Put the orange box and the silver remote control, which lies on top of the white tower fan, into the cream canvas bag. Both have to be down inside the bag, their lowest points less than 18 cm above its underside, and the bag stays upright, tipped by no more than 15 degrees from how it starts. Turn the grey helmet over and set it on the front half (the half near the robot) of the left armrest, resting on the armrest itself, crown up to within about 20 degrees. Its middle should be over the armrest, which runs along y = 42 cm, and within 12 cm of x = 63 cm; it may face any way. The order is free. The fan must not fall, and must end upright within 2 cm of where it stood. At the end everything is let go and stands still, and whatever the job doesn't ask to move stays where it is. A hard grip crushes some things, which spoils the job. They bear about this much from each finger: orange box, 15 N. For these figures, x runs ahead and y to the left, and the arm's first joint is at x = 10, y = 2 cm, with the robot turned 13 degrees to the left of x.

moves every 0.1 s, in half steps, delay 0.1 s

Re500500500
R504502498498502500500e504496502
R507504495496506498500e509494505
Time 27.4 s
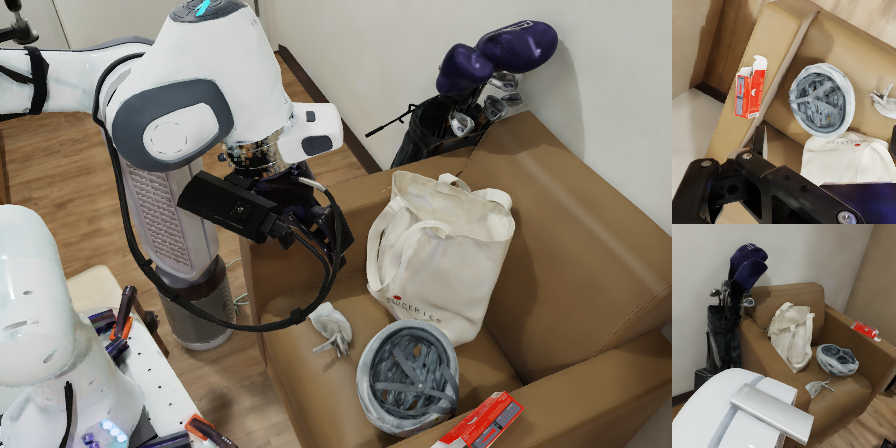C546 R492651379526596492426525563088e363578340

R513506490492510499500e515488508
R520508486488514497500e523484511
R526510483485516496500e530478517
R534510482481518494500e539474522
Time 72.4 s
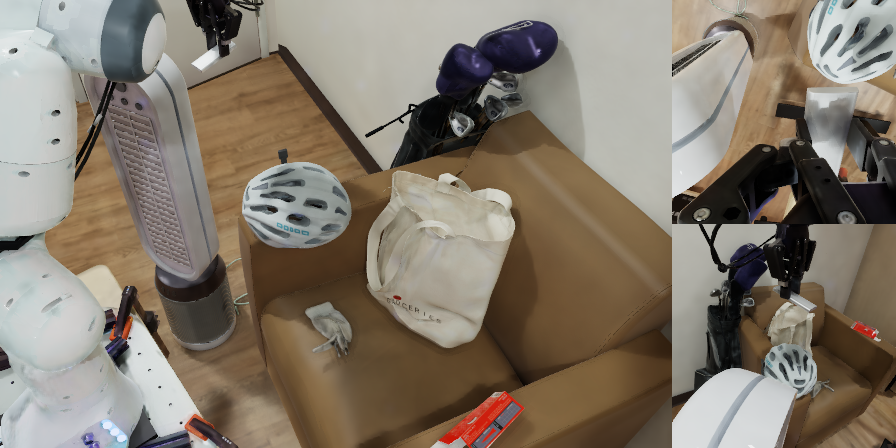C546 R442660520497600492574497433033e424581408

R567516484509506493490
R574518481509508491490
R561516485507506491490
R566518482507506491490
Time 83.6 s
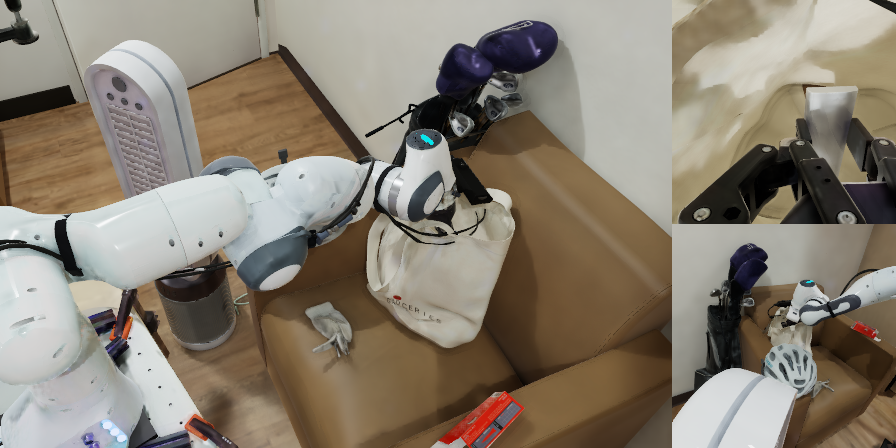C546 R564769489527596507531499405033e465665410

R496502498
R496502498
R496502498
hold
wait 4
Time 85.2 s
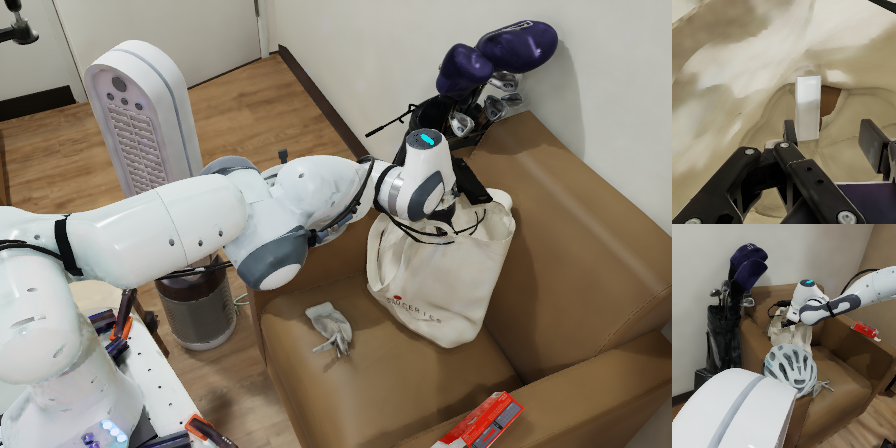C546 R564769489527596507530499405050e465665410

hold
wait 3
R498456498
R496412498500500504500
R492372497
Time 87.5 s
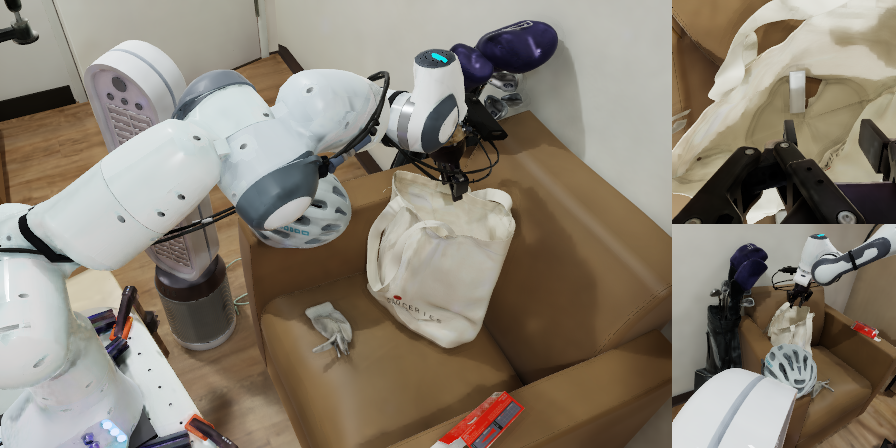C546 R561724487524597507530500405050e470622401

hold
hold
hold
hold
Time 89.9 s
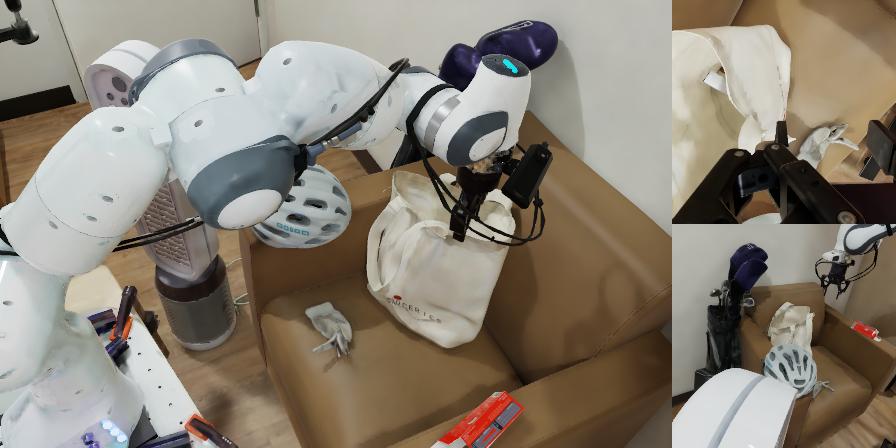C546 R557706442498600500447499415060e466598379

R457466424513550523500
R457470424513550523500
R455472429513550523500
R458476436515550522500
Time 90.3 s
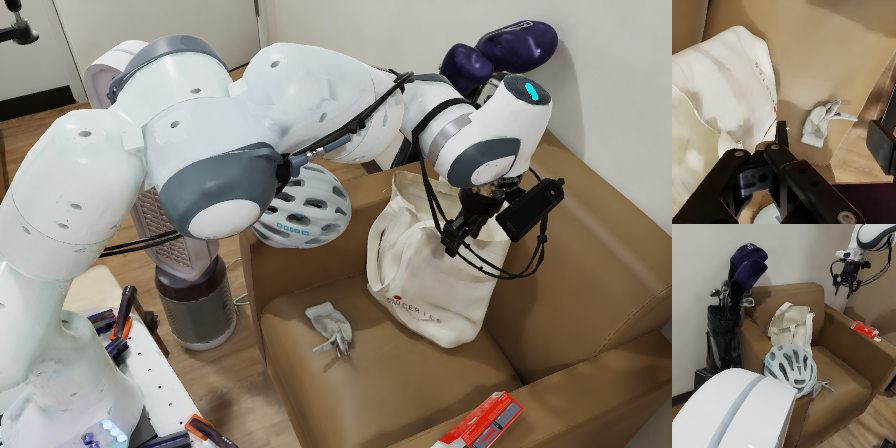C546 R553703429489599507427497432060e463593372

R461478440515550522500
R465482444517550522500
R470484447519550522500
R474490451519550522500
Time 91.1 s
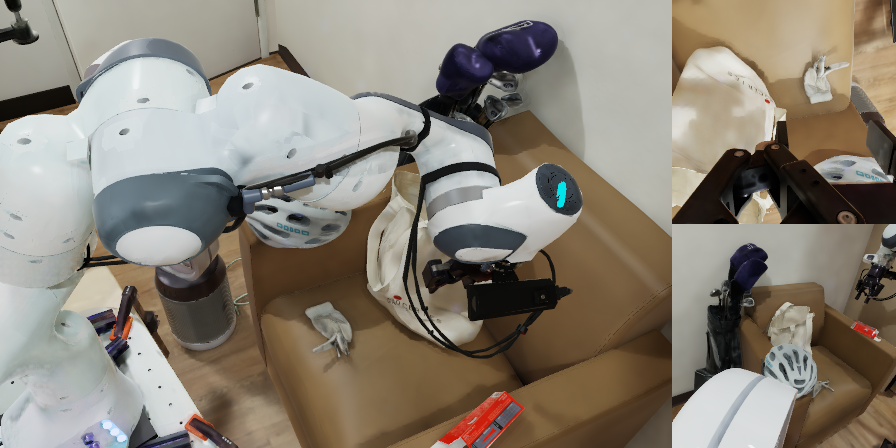C546 R544704407478593531404484478060e458587358

R513508458524550513500
R521514457524550513500
R527518457524550513500
R535524456524550513500
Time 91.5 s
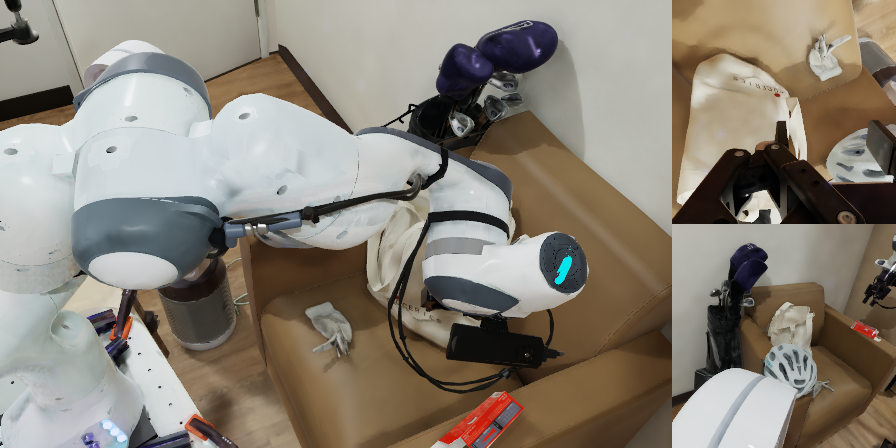C546 R544707398480587545403476502060e457587352

R543532457526550513500
R551540454527550511500
R557546451527550511500
R560552449527548509500
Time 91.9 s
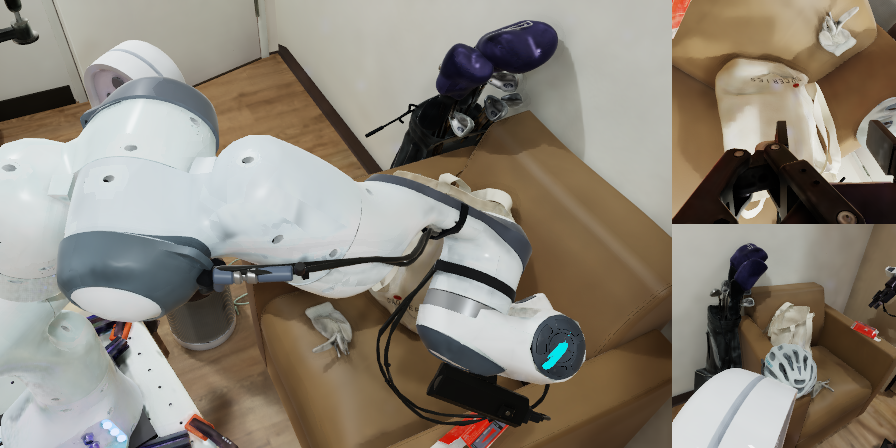C546 R546712388487580558409467524060e458589346

R562554448525548509500
R558540465521536506500
R562540465521534504500
R568540460520534502500
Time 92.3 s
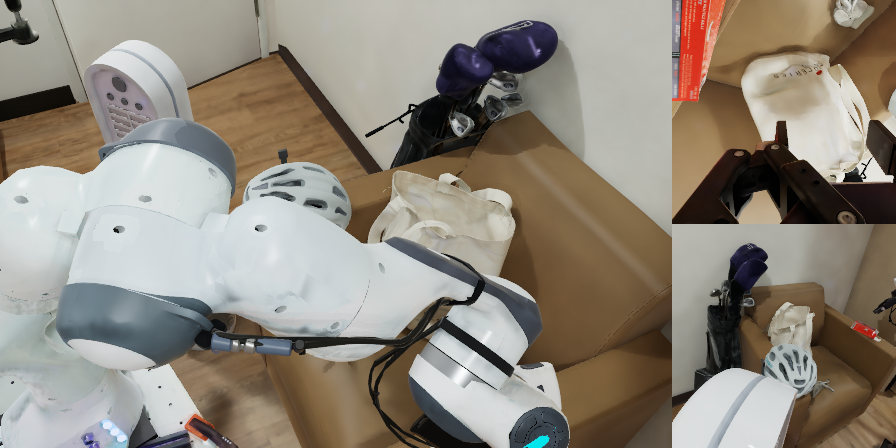C546 R548719380495575566418459539060e460594339

R566538462518532502500
R565546452518534502500
R566554448518536502500e524574447
R566556446518534500500e522576447
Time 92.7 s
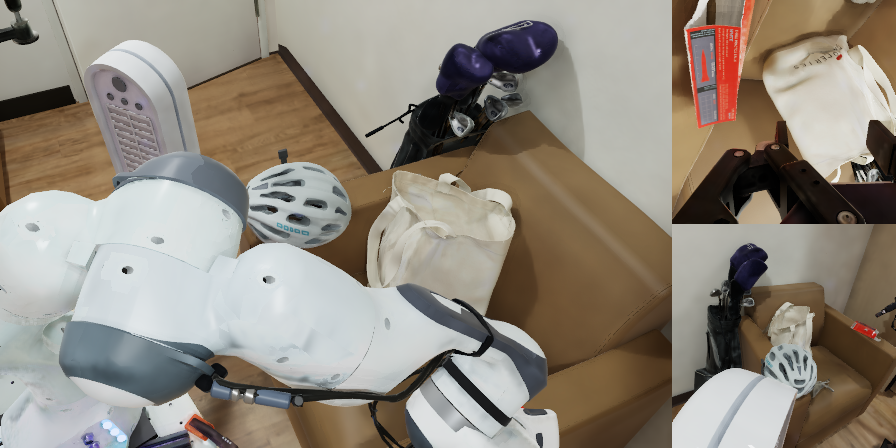C546 R552727371505570571428453551060e461600332

R560540465516524498500
R557534471514522496500
R558530477512520497500
R556526479511518495500
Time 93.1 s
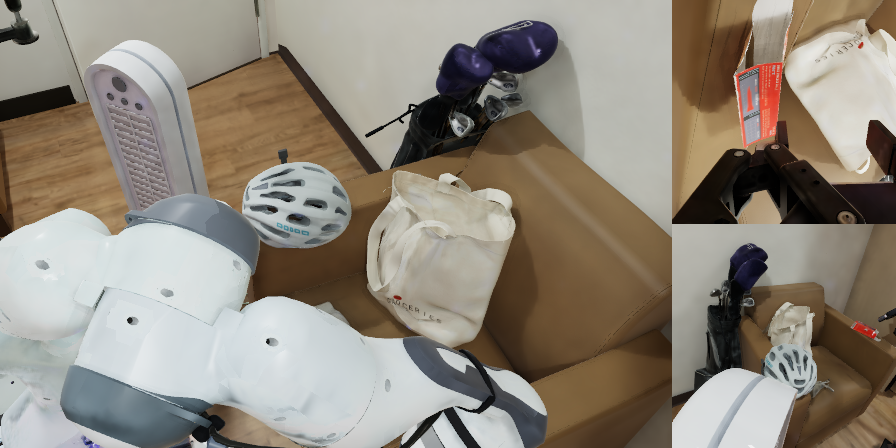C546 R554734364513567573437449558060e462606327

R552524480511516495500
R550522482509514495500
R549518484509512495500
R547516486507510495500
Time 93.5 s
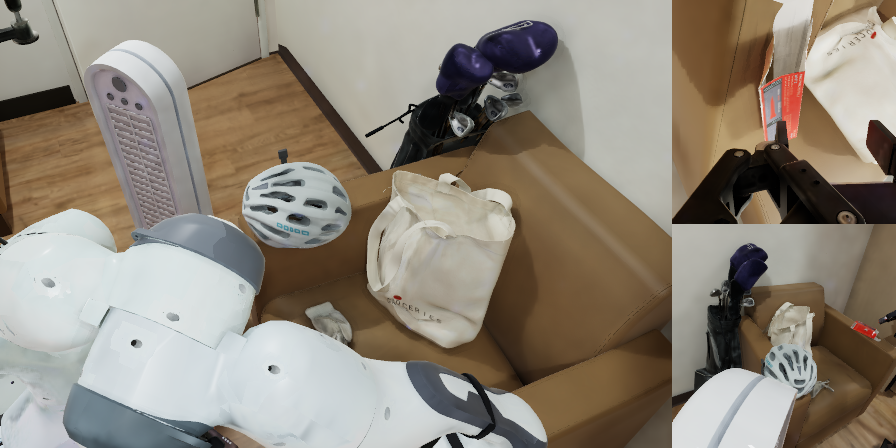C546 R555737361517565574441447561060e463609324

R547514488507510495500
R545514489507510495500
R545516489507510495500
R543514491507508493500
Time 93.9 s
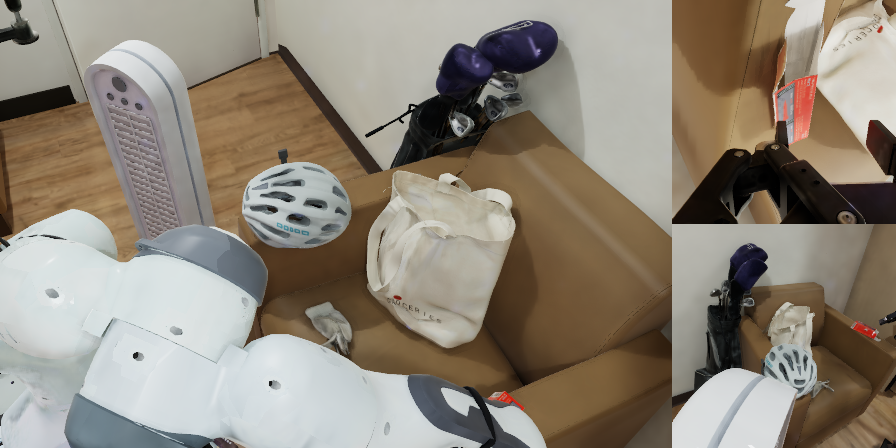C546 R556739358519564574444445562060e463611323

R541510493505506493500
R540506495505504493500
R540502499505504493500
R540502499505504493500
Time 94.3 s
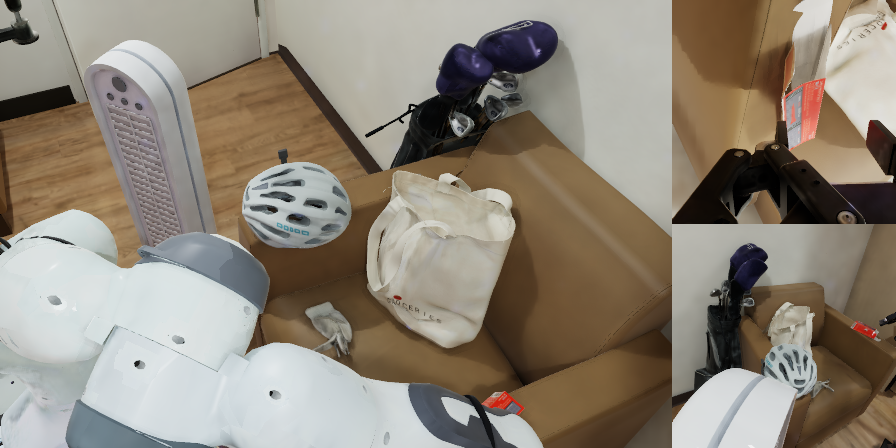C546 R557741357521564574445445563060e463613322

R538502500505504493500
R534502500503502494500
R526500501501500494500
R518500500
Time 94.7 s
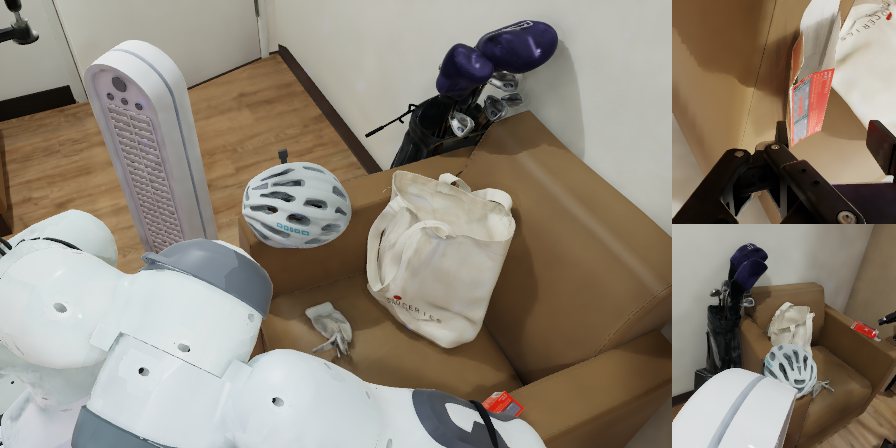C546 R560741357523562575446444563060e464615322

R510498501
R502496502
R496496500
R494498501
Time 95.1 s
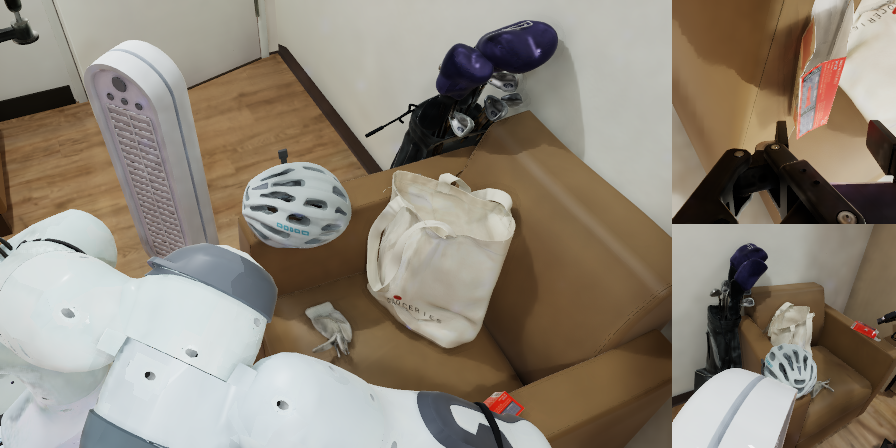C546 R562741357524562575445445563060e465616322

R494498499
R494498499
R494498499
R494498499
R494498499
R494498499
R494498501
R496496500
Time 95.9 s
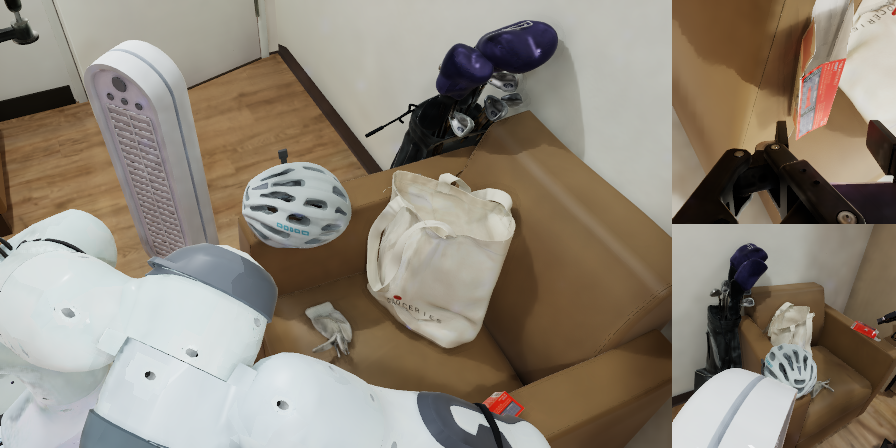C546 R562742357524562575445445563060e465616322

R496496500
R496496500
R496496500
R496496500
R496498500
R496498500
hold
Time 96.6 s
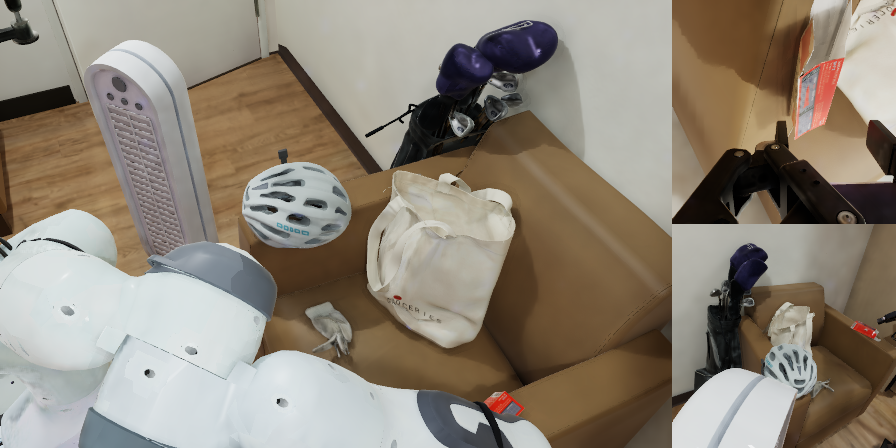C546 R562741357524562575444446563060e465616322

hold
hold
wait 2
R495516513502500498500
R491530523502500496500
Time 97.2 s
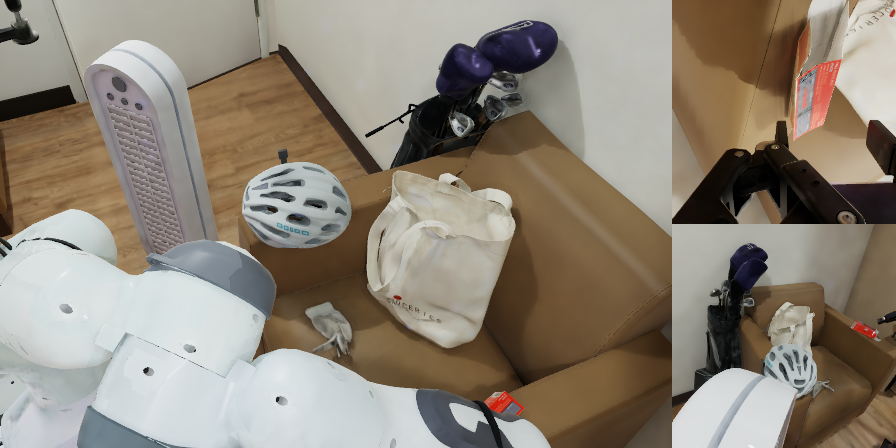C546 R561741357524562575445445563060e465615322

R494544535
R503550540
R512546533
R520544530498504496489
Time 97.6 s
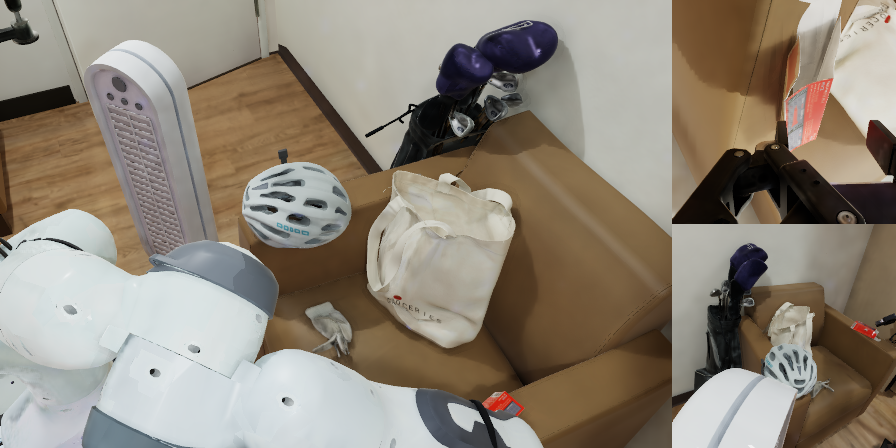C546 R558744362523561576444445561060e465616323

R523538525500504496489
R525536523500504496492
R524534519
R526528513500504496500
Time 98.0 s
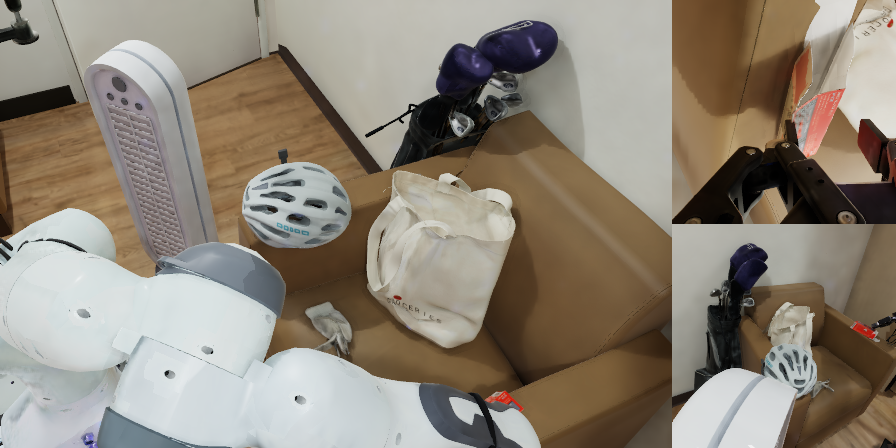C546 R558748366522562575444445562049e467618324

R530528513499504494500
R532526512499504494500
R534528514501504494500
R534530514502504496500
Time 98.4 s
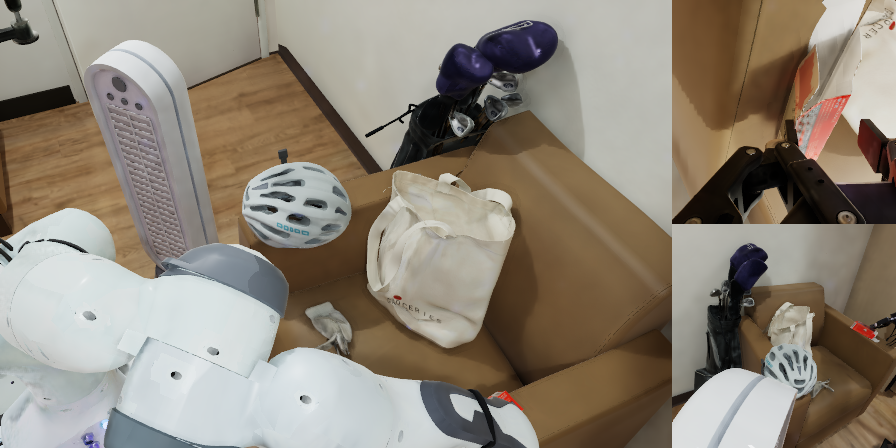C546 R558750367522562575444445562049e468619324

R531526510502506496500
R531524506500506496500
R529520503500506496500
R528518501500504496500
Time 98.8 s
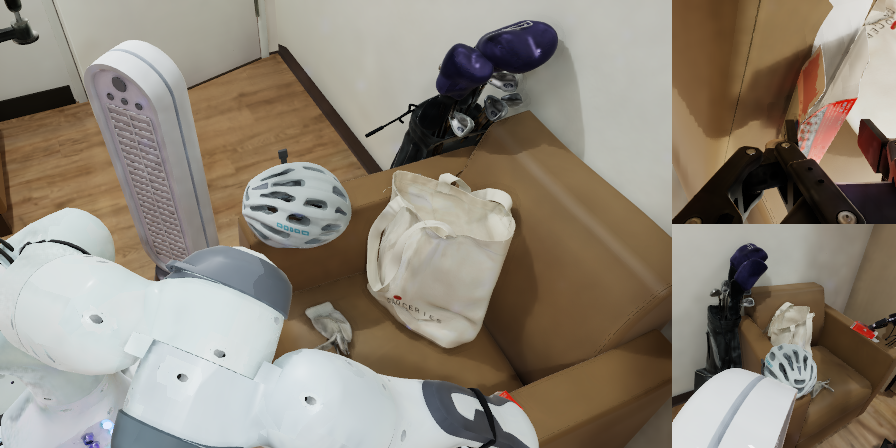C546 R558751369522562575444445562049e469621325

R528516501502504496500
R528516501502504496500
R524516501
R516514500
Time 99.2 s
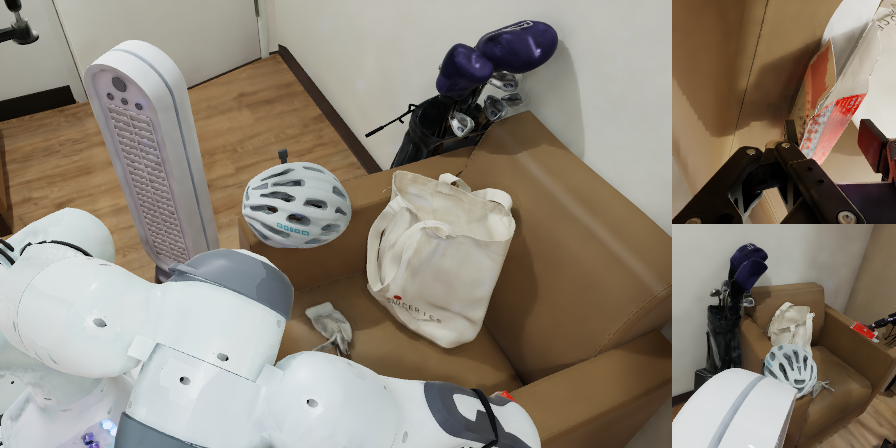C546 R561752369524562575444446562049e469622325

R508508499
R502502498
R499498494
R497496494
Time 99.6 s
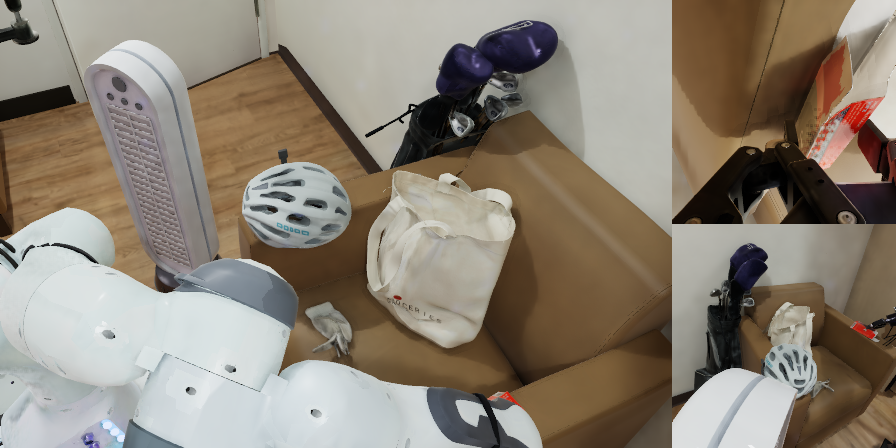C546 R562754370525561575444446563049e470625324

R496496496
R494498499
R494498501
R494498501
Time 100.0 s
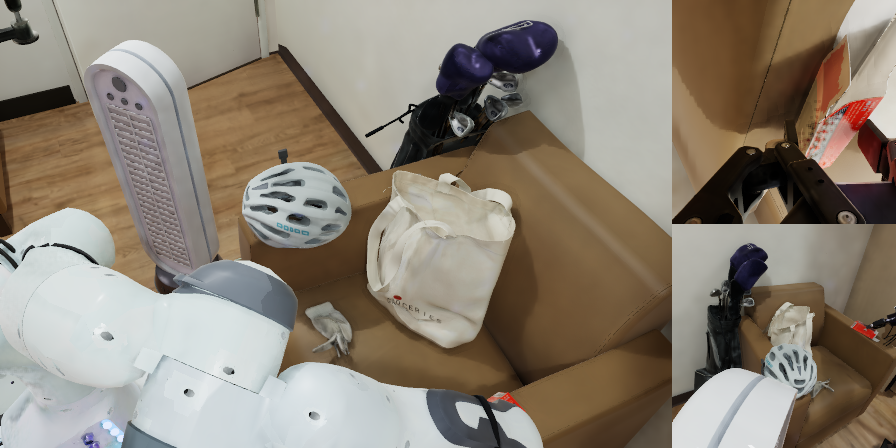C546 R563753369525561575444446563049e470625324

R494498503
R494498503
R494498503
R494498503
R494498503
R496498500
R496498500
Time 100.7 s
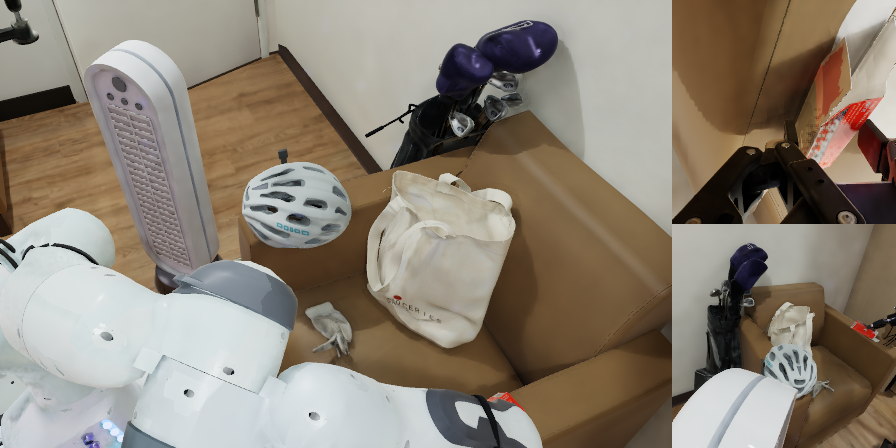C546 R562754369525561575444446562049e470625324

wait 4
R500496498498500500490
R500496498498500500490
R500496498498500500494
hold
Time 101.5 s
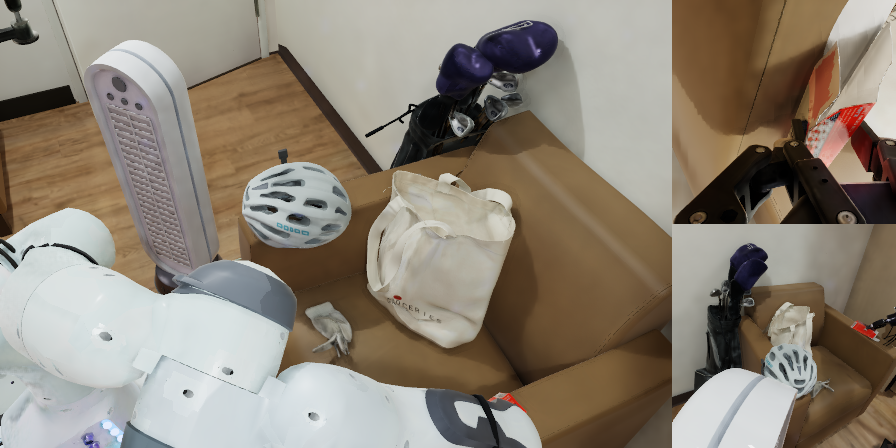C546 R562753369525561575444446562039e469625324

hold
hold
hold
hold
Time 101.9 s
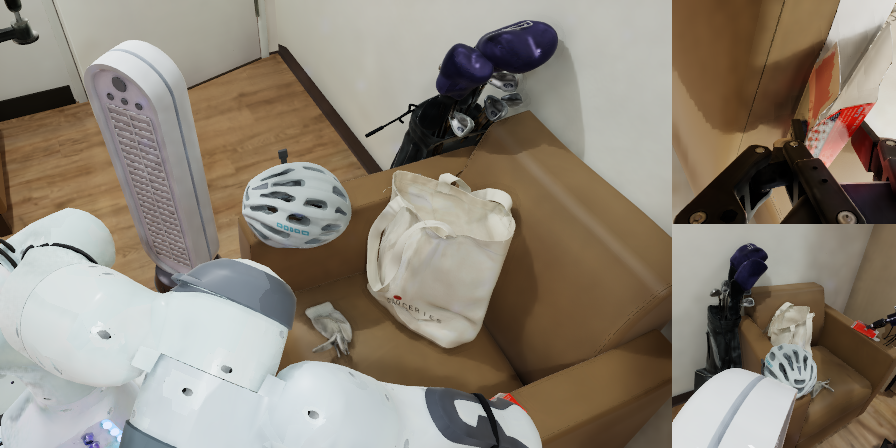C546 R562753369525561575444446563040e469624324

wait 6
R500502500500500500509
R500502502500500500509
R500502502500500500506
hold
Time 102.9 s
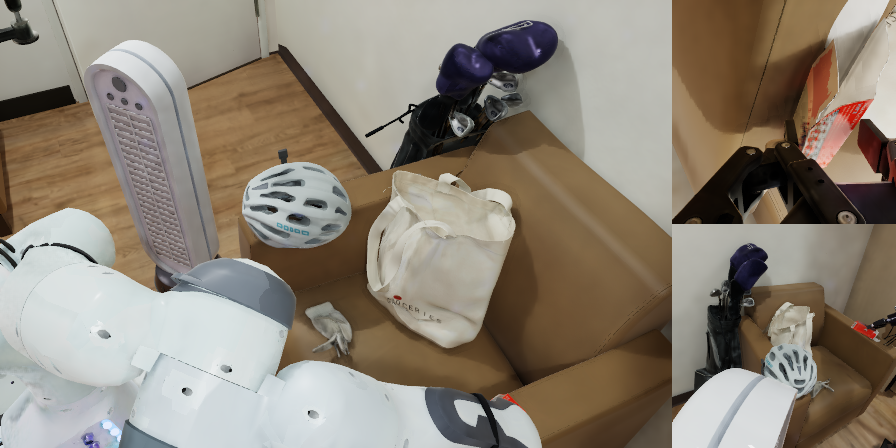C546 R562753369525561575444446563049e469624324

hold
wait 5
R502500502500500500490
R502500500500500500490
R502500500500500500494
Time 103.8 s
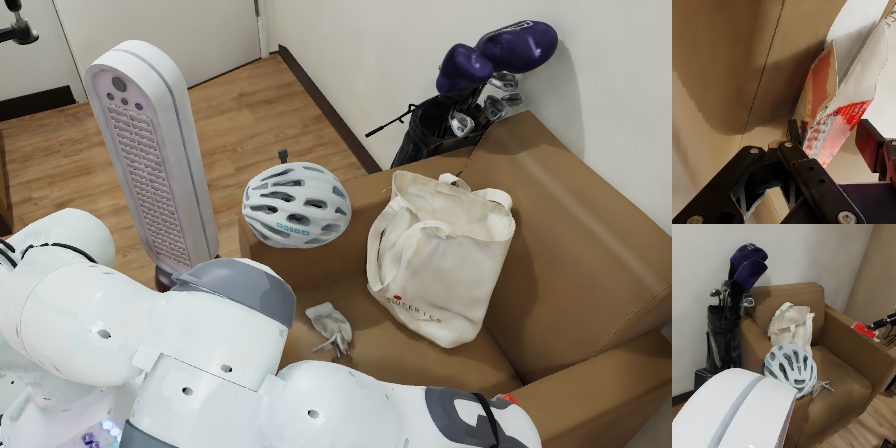C546 R562753369525561575444446563042e469624324

hold
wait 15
R500500500502500500509
R500500500502500500509
R500500500502500500507
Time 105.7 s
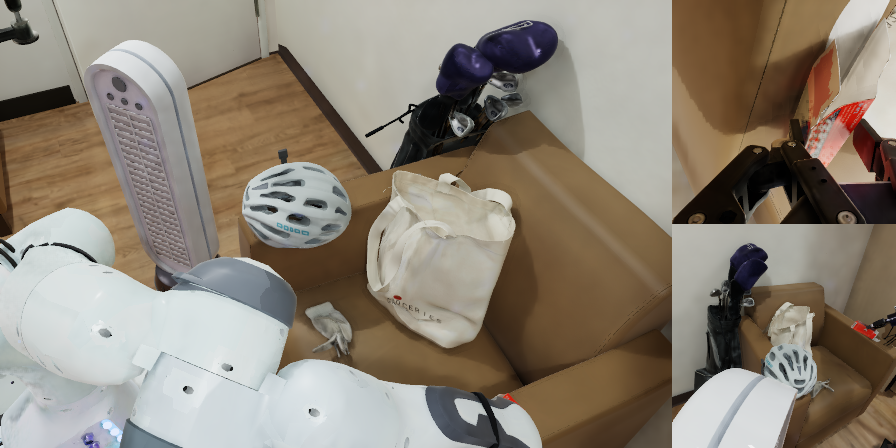C546 R562753369525562575444446563042e469624324

hold
R500500504
R500500504
R500500504
R500500504
R500500504
hold
R500500502500500500489
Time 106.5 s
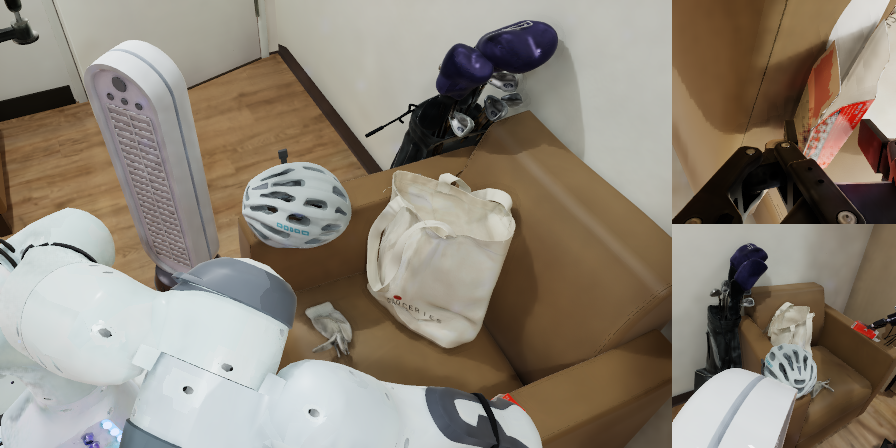C546 R562753369525562575444446563049e469624324

R500500502500502500489
R502500502500502500492
hold
hold
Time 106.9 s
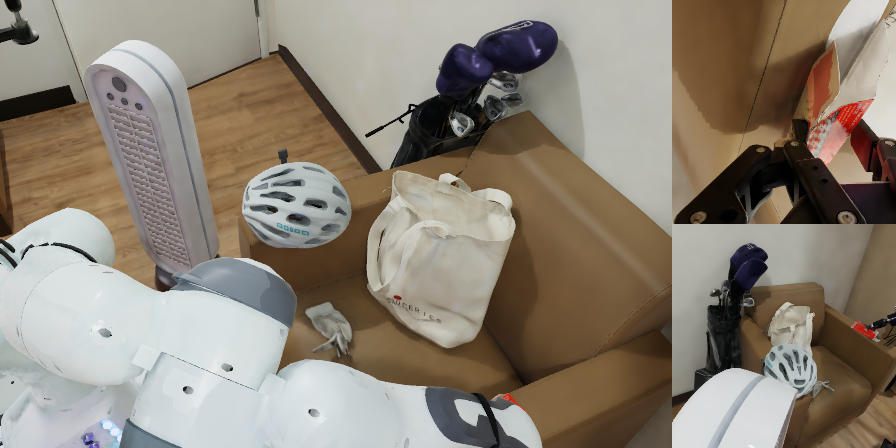C546 R562753369525561575444446563039e469624324

hold
hold
hold
hold
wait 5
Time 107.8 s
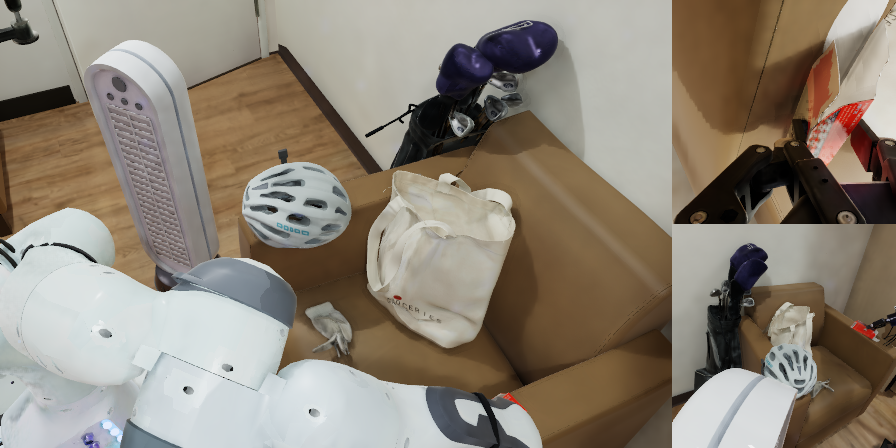C546 R562753369525561575444446563039e469624324

hold
R496470502500496500500
R495440507
R482400522500482500500
R468364538500468500500
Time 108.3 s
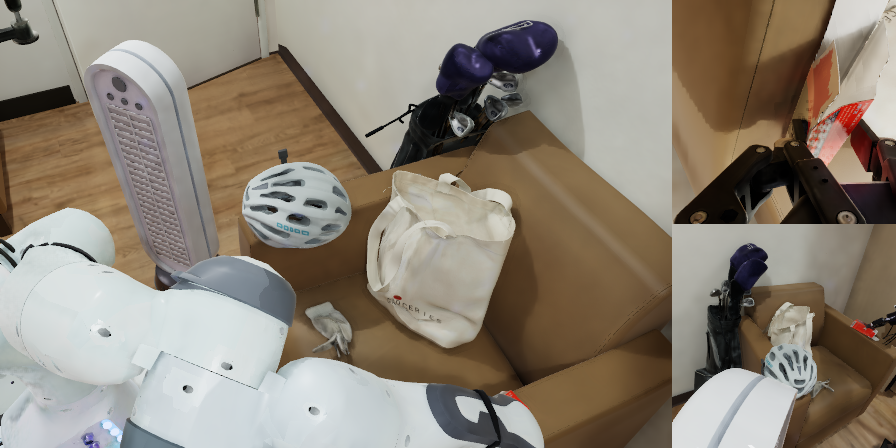C546 R563752370525561575444446563039e469624324

R451344550498456502500
R440338555496450504500
R444384537495462505500
R450434520493474505500
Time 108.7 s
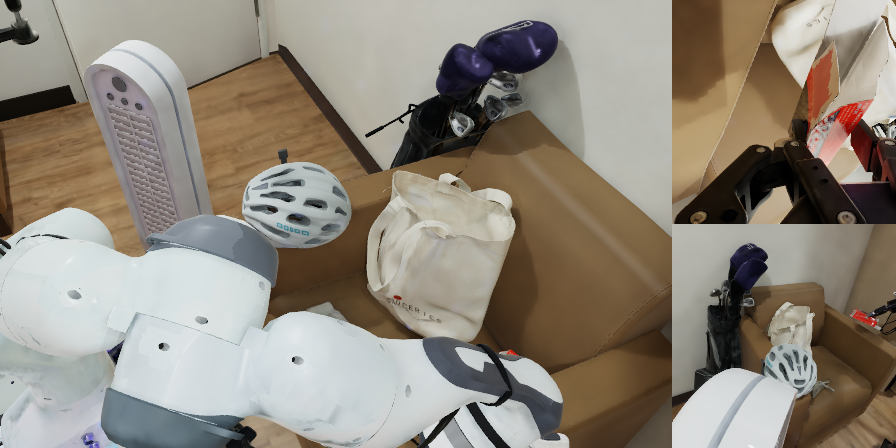C546 R563730378513559580432446551039e467612328

R456474503493486505500
R459496497495490507500
R465500492497492506500
R471498491496492504500
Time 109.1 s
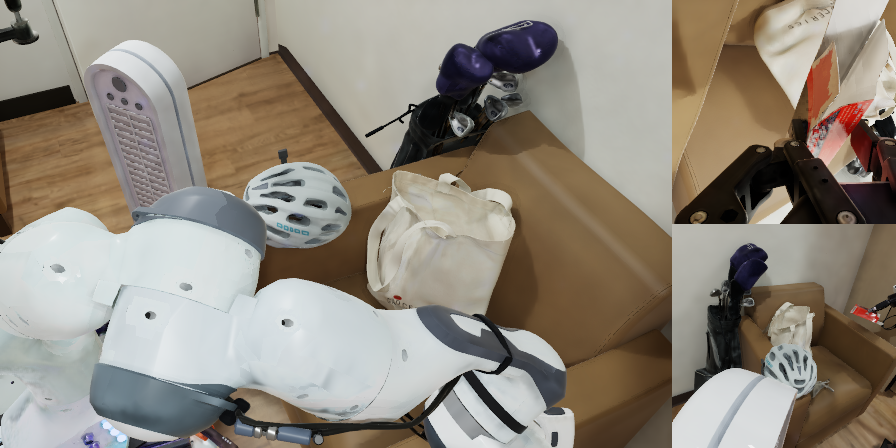C546 R560725380508560579430447548039e465607330

R477494493496494504500
R485490496
R492490499
R496494502
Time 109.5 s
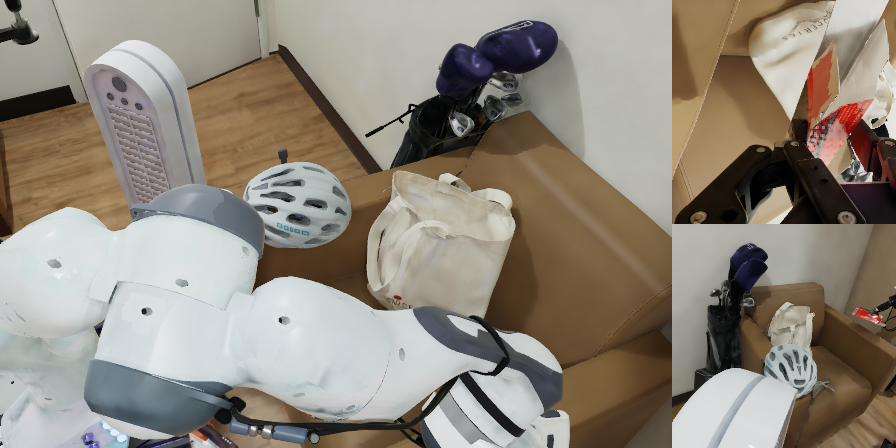C546 R557725379505561579430446546039e464606330

hold
R500504502
R502504500
R504504500
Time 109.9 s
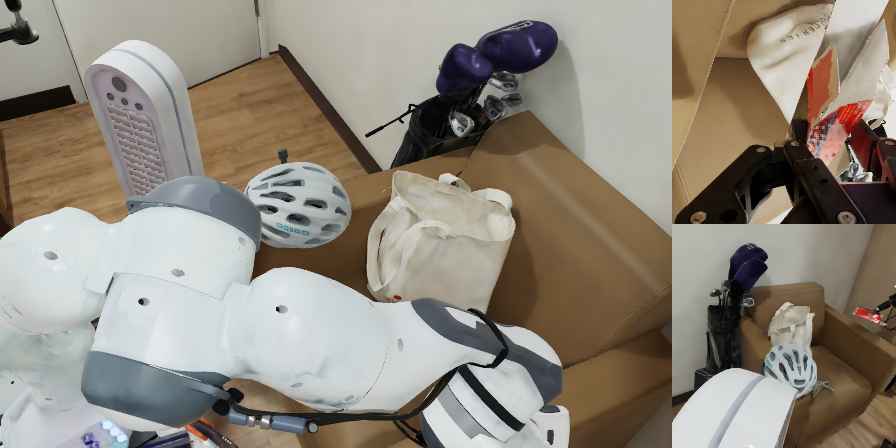C546 R556724380504562579430446546039e464605331

R504502500
R504502500
R504502500
R504502500
R504502500
R504502502
R504502502
R504502502
R504502502
R504502500
R504502500
R510502519493488493500
R519500538484476486500
R525492559477464478500
R533484575475460473500
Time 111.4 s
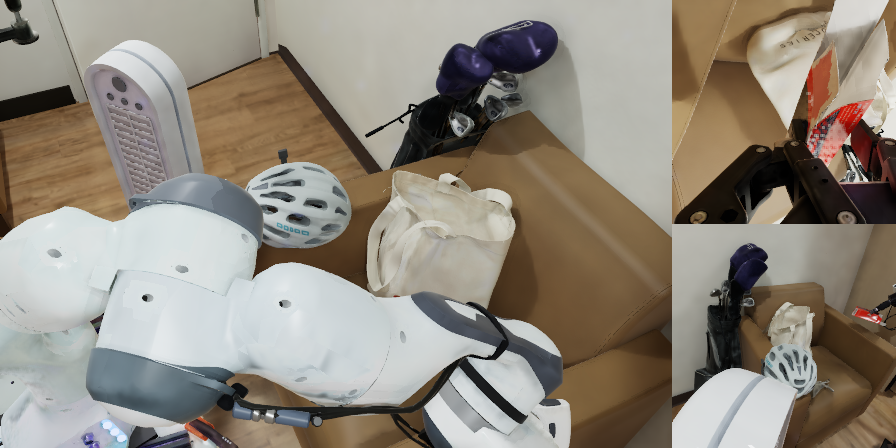C546 R556724382501564576426449544039e465605333

R534476583476456469500
R532470583478456468500
R527464579480456468500
R523462576482456468500
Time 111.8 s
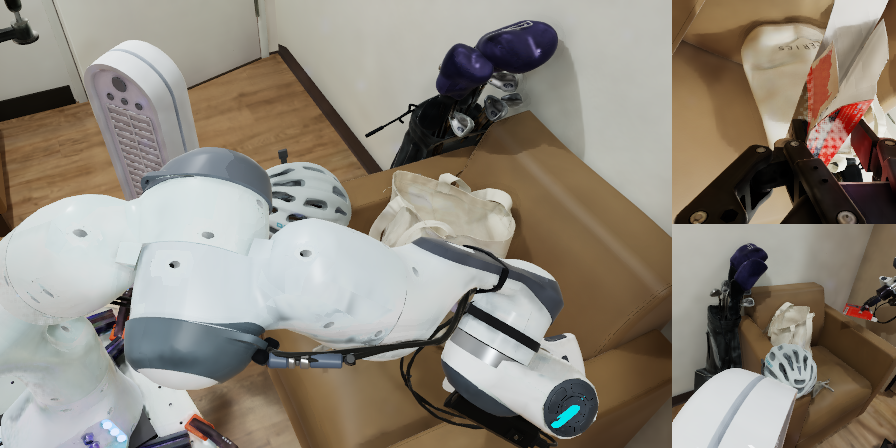C546 R561722395494572569412463531039e468604341

R516470550487466473500
R514470553487466473500
R513468557489464473500
R509474545491470477500
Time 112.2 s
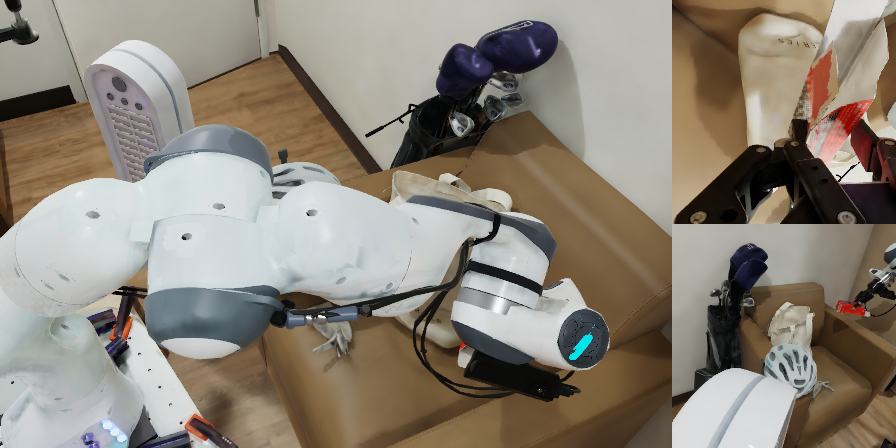C546 R563718406491578562404476516039e470603348

R509470557491468477500
R508468566489462473500
R508472551491468477500
R505470562491466477500
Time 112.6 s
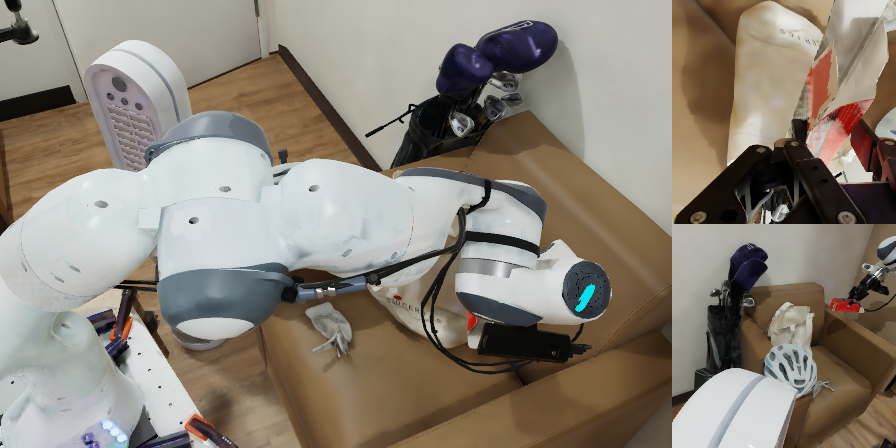C546 R564714416489581558401485501039e470603353

R504468566491462475500
R504474550493468479500
R501472560493464477500
R500470566493460475500
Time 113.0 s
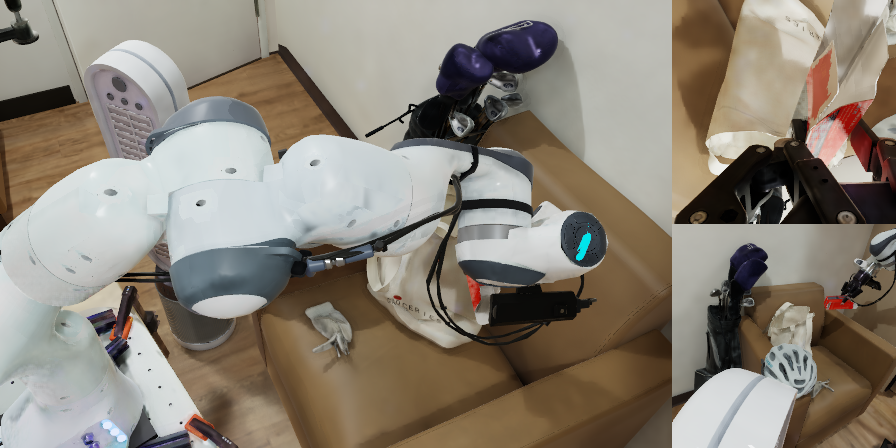C546 R564711426487584553401494485039e471603358

R500474550494468481500
R497474559493464479500
R495472565493460477500e501500526
R493470575491452475500e502502532
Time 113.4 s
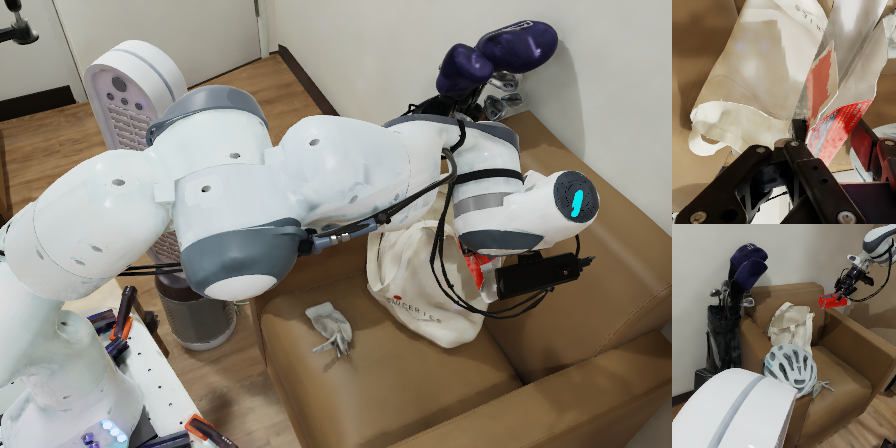C546 R563709435487587548405503469039e471603363

R494470583491450473500
R494474585491448473500
R492480586491448475500
R493482581491448475500
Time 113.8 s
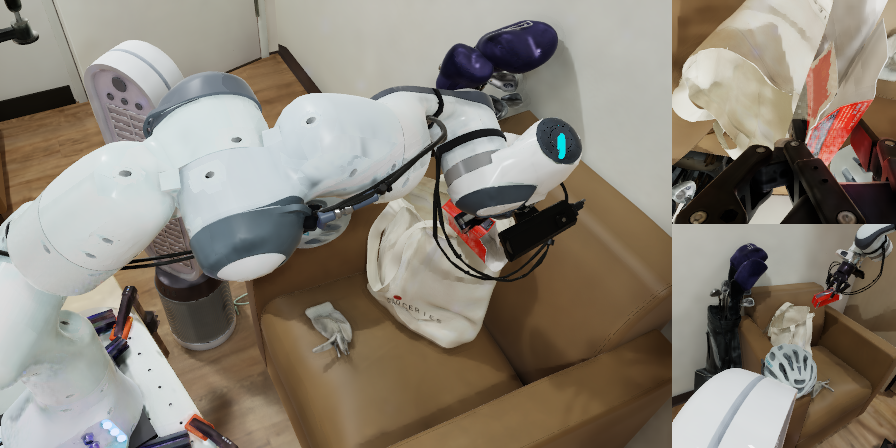C546 R562705446489590541414512451039e471602368

R495484579491448477500
R497486575491448477500
R499488575491448477500
R500490572489448475500
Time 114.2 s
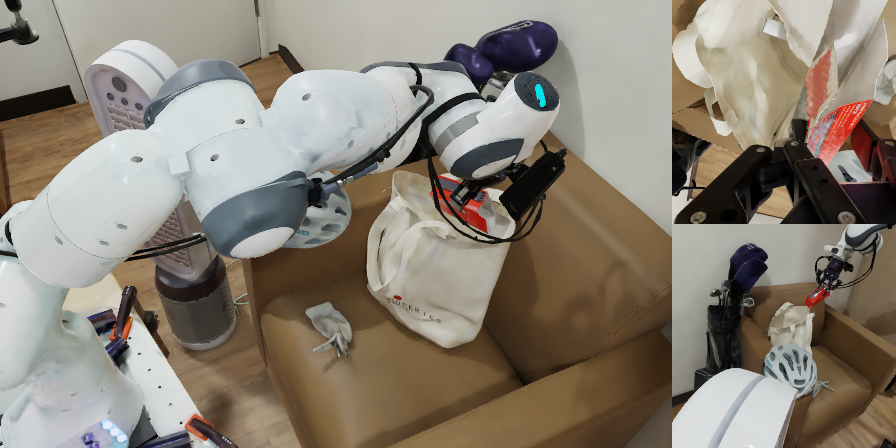C546 R559702458491594533431518430039e470603375

R502492570489448475500
R504492566487448475500
R505494564485448476500
R511496559485450476500
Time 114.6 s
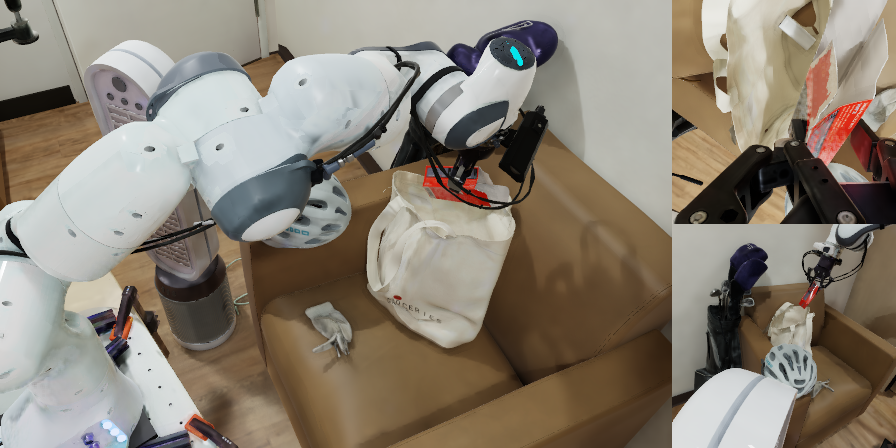C546 R558700470497597525456521413039e470605383

R513496557483450474500
R516496554483452474500
R516496550481454474500
R516498536486466482500
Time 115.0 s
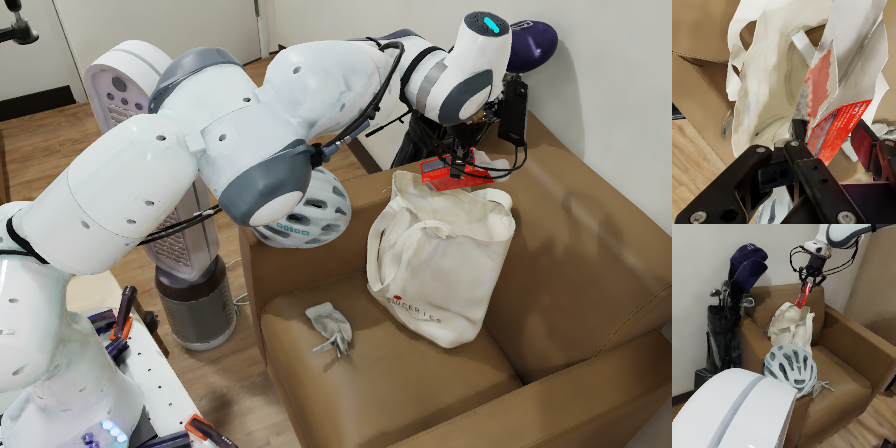C546 R558700478504598517477518404039e469607389

R518498530486468484500
R519498526486470484500
R521498524486472484500
R514500520488478487500
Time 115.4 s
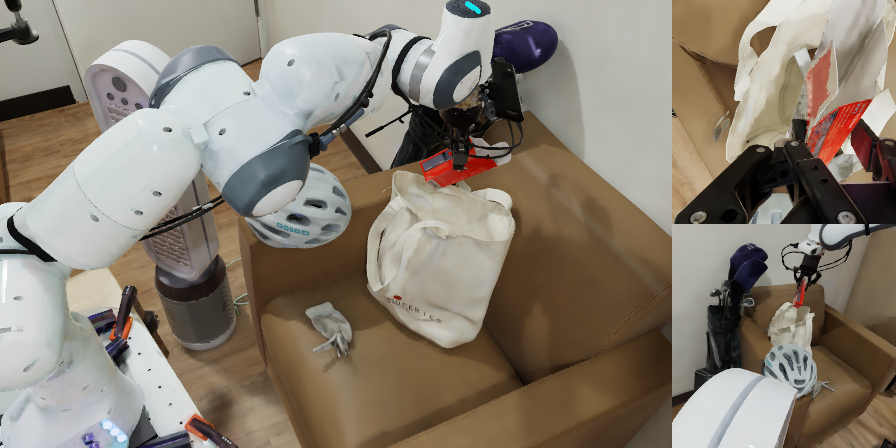C546 R559699484513599511496511401039e468610395

R514500518491480489500
R514500516491480489500e502522518
R516498516489478489500
R514498518489478489500
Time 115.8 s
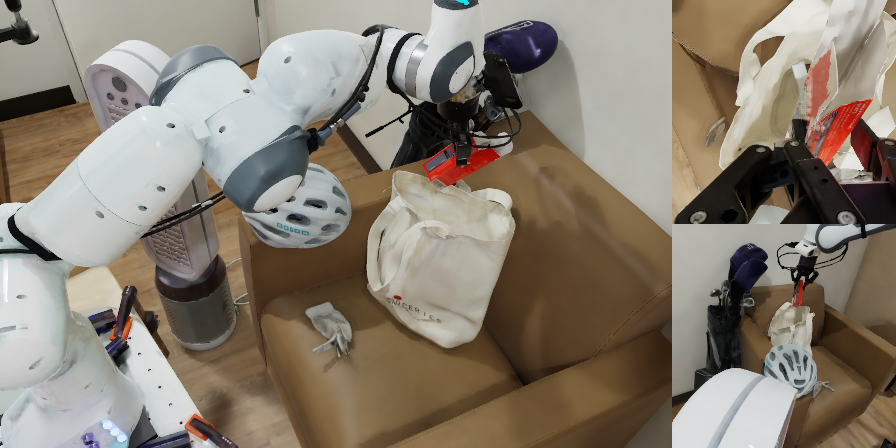C546 R561699486518598507505506400039e467612398

R510498521491480491500
R506500517493486495500
R505500511496490496500
R505500507498494498500
